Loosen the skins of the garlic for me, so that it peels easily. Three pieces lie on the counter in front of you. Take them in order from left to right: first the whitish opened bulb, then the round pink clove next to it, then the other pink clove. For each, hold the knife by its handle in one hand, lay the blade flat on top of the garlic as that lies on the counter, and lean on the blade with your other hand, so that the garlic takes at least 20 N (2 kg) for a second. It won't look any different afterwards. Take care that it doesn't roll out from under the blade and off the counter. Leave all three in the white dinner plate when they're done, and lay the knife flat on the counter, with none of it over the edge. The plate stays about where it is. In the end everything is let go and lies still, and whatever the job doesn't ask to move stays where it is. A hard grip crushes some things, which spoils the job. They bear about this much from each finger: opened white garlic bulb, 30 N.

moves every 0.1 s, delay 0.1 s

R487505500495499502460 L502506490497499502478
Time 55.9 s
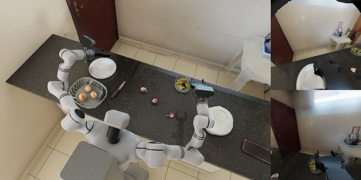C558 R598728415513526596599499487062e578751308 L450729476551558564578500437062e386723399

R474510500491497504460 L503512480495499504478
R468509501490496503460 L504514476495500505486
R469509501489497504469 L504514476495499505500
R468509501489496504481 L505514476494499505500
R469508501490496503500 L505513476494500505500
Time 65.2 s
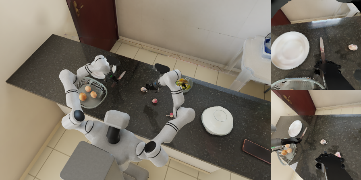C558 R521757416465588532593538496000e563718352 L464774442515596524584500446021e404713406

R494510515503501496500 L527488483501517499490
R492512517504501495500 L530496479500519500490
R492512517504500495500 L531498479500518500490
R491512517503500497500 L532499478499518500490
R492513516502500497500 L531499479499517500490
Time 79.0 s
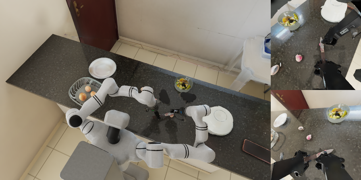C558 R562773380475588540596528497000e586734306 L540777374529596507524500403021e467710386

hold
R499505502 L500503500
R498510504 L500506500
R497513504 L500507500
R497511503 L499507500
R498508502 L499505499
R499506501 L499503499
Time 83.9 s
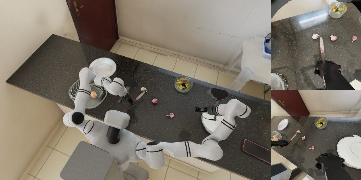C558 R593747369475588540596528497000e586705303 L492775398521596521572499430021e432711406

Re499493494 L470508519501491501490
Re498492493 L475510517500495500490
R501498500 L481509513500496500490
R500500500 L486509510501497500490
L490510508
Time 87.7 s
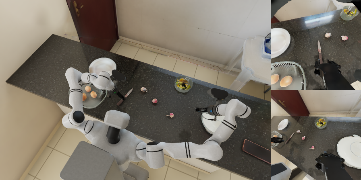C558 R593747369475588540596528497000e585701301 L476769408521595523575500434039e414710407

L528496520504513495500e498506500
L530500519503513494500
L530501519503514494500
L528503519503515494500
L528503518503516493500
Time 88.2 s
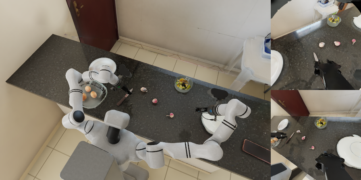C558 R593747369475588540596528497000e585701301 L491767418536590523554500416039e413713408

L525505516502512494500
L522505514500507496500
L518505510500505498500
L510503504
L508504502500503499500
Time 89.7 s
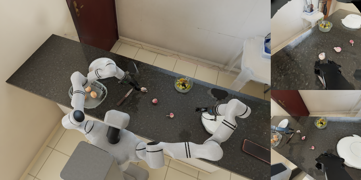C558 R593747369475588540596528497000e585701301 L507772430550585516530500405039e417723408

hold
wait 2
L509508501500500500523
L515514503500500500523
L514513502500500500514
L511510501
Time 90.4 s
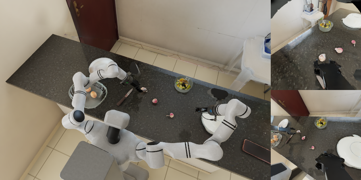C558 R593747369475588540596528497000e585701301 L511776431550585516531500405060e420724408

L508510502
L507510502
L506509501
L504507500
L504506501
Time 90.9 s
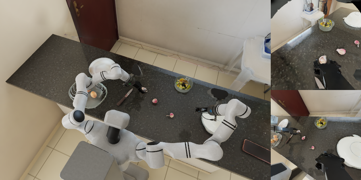C558 R593747369475588540596528497000e585701301 L514780431550585516531500405061e423726407

L504506502
L504507502
L504506501
L502503500
hold
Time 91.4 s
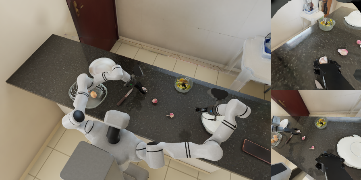C558 R593747369475588540596528497000e585701301 L516783432550585516531500405061e424728407

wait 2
L500500501500500500494
L500500501500500500494
L500500500500500500487
L500500500500500500487
L500500500500500500487
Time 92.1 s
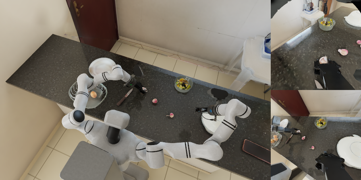C558 R593747369475588540596528497000e585701301 L516783432550585516531500405050e424728407

L500500500500500500487
L500500500500500500487
L500500500500500500487
L500500500500500500494
L500500500500500500494
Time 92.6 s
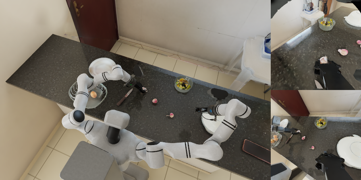C558 R593747369475588540596528497000e585701301 L516783432550585516531500405038e424727407

L496486498500500500494
L491472497500500500504
L488465501
L484467504
L477475510501496500500
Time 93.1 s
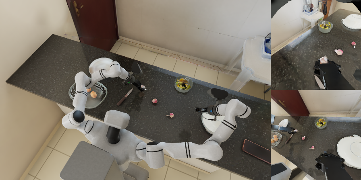C558 R593747369475588540596528497000e585701301 L513773431550585516530500405038e422723408

L472481516501492500500
L469491521500490500500
L469496523500489500500
L468500523500489500500
L469499524501490500500
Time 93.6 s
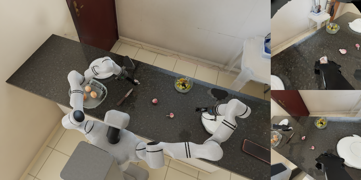C558 R593747369475588540596528497000e585701301 L499767439548585523544500410038e413719408

L469500524500490500500
L469500524500490500500
L468500524500489500500
L468499524500489500500
L469499523500490500500
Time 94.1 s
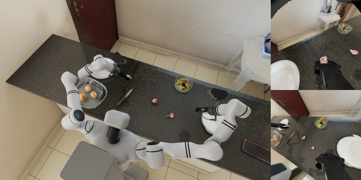C558 R593747369475588540596528497000e585701301 L484767451543585531559500419038e404719406

L469499524500490500500
L469499524500489500500
L469499524500489500500
L469499523500490500500
L469499523501490500500
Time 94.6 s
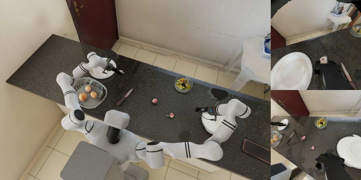C558 R593747369475588540596528497000e585701301 L469767462537585538572500431038e398718404

L469499523501489500500
L469500523500489500500
L468499523500490500500e496502498
L469499523500490500500
L469502521499490500500
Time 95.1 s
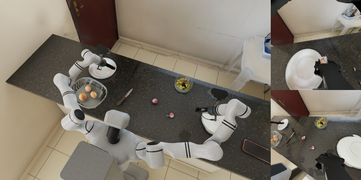C558 R593747369475588540596528497000e585701301 L454767474529585545583500445038e395718403

L470501521500490500500
L469500522500489500500
L469501522500489500500
L475509522500491500500
L482515519500494500500
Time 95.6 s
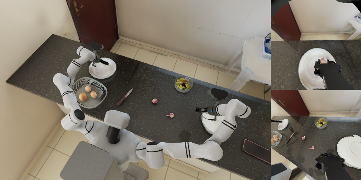C558 R593747369475588540596528497000e585701301 L439768485521585549592500461038e395717403

L491514511500496500500
L498514507
L501516505
L500517503
L500514503
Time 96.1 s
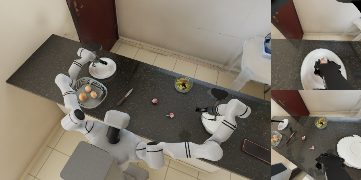C558 R593747369475588540596528497000e585701301 L436775490519584550594500465038e396720404

L499511503
L499509502
L499508502
L500508502
L500508502
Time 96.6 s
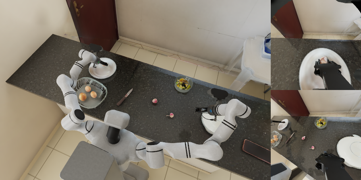C558 R593747369475588540596528497000e585701301 L437779492519585550594500465038e397722404

L500508501
L499505501
L498502500
hold
hold
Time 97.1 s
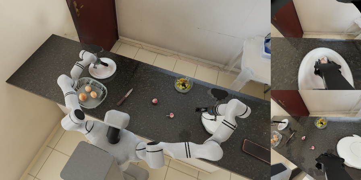C558 R593747369475588540596528497000e585701301 L437781492518585550594500465038e398723404

hold
L499501500500500500514
L499500500500500500514
L500500500500500500510
hold
hold
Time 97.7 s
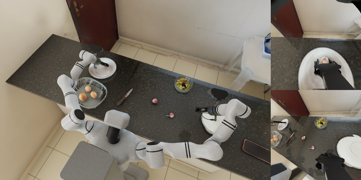C558 R593747369475588540596528497000e585701301 L437782492518585550594500465051e397723404

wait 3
L500499499
L498486493
L495473488
L496467485
L498469482
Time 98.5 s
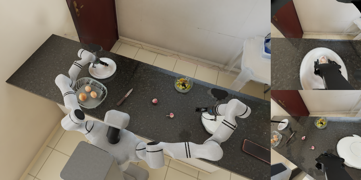C558 R593747369475588540596528497000e585701301 L436775489519585550594500465051e395721403

L509478478499503501500
L517486477499505501500
L525494476499505501500
L527498477499505501500
L528500476499505501500
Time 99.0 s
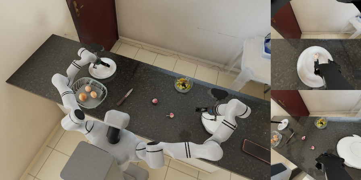C558 R593747369475588540596528497000e585701301 L443767477520586547592500460051e393717402

L529501476499505501500
L529501476499506501500
L529501475499506501500
L529501475499505501500
L529500476499505501500
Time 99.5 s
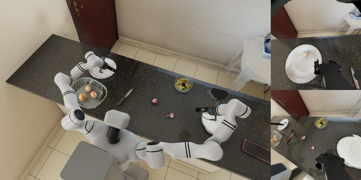C558 R593747369475588540596528497000e585701301 L457767465523587544588501453051e397717404

L529500476499506501500
L529500475499506501500
L529501475499505501500
L530501475499505501500
L530500475499506501500
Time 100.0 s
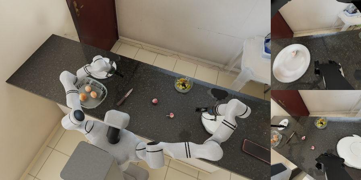C558 R593747369475588540596528497000e585701301 L471767453525588541585501447051e405716406

L529500475499506501500
L529500475499505501500
L529501475499506501500
L530500475499506501500
L529501475499505501500
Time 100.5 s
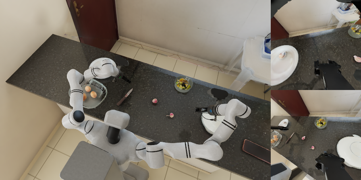C558 R593747369475588540596528497000e585701301 L486767441527589537580501439051e416715408

L530500475499505501500
L529501475499505501500
L529501475499505501500e528502498
L528501475498505501500
L529502474498506501500
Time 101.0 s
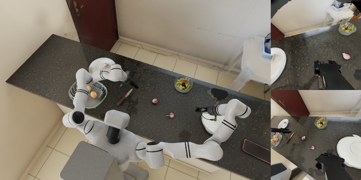C558 R593747369475588540596528497000e585701301 L500767429528590533574501433051e429714407

L529502475499506501500
L529503475499505501500
L529503475499504500500
L528504475499504500500
L528505475499504501500
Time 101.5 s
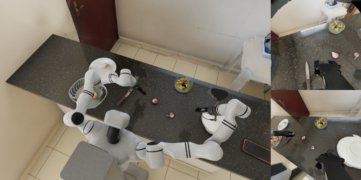C558 R593747369475588540596528497000e585701301 L514768417530591529569500427051e442713404

L517504484
L515504486499503500500
L516504486499502501500
L518504484499503501500
L511503490
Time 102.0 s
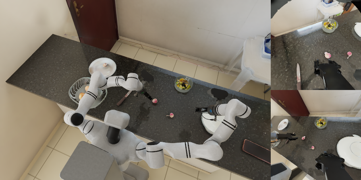C558 R593747369475588540596528497000e585701301 L523770409530592526565500424051e450713400

L508503493
L508502493500501500500
L509502492
L507502494
L506502495500501501500
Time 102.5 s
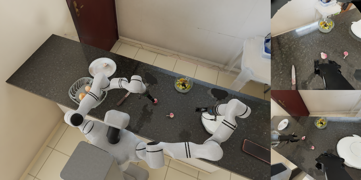C558 R593747369475588540596528497000e585701301 L528771405531592525564500423051e455713397

L506502495
L506502494
L506502494500501500500
L503502497
hold
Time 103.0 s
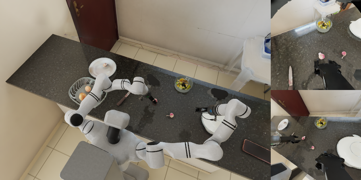C558 R593747369475588540596528497000e585701301 L530771402531592524563500422051e457712395

hold
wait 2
L506509504500500500509
L510516508500500500509
L508516507499500500505
L505513504
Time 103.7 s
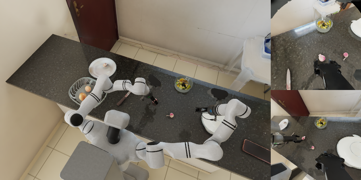C558 R593747369475588540596528497000e585701301 L533775404531592524562500422059e458714395

L504512504
L504512503
L503510502
L502507501
L502506502
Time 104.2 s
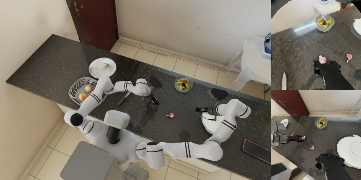C558 R593747369475588540596528497000e585701301 L535781406531592524562500421059e459717395

L502507502
L502508502
L502507502
L501504501
hold
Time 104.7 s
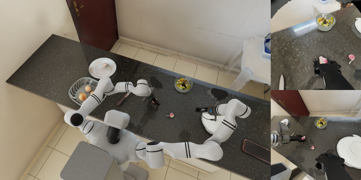C558 R593747369475588540596528497000e585701301 L536784407531592524562500421059e459719394

hold
hold
L499500501500500500494
L499500501500500500494
L500500500500500500487
L500499500501500500487
